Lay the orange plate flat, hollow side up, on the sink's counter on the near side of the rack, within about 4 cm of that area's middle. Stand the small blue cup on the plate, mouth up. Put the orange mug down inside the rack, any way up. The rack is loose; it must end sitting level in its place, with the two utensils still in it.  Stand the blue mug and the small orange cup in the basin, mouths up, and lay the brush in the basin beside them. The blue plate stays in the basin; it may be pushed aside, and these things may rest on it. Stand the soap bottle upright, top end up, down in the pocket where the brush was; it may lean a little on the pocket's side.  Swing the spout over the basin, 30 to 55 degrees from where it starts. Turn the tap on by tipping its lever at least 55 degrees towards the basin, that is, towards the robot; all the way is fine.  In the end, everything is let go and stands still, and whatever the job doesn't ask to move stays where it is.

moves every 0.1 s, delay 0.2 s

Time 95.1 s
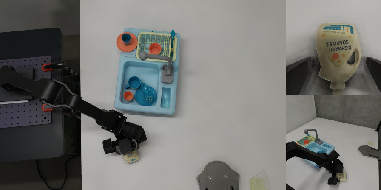C576 R477800259521582447405503468078

R500500501500500500490
R500500500500500500490
R500501500500500500490
R500500500500500500490
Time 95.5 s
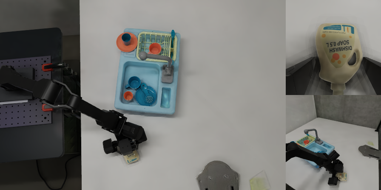C576 R477800259520582447405503468059

R499500500500500501490
R500500500500500500490
R500500500500500500495
R500501500500500500490
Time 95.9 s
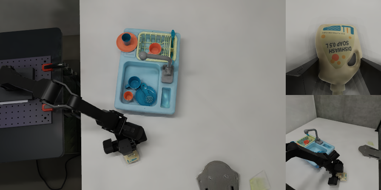C576 R477800259520582447405503468051

R500501500500500500495
R500500500500500500495
R500494500500500500495
R499490500500500500505
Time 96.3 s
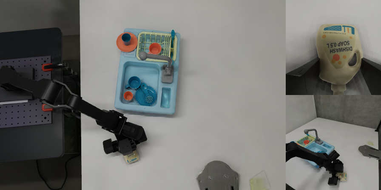C576 R477800259520582447405503468050

R500486500
R500486500
R500486501501500501500
R500485500
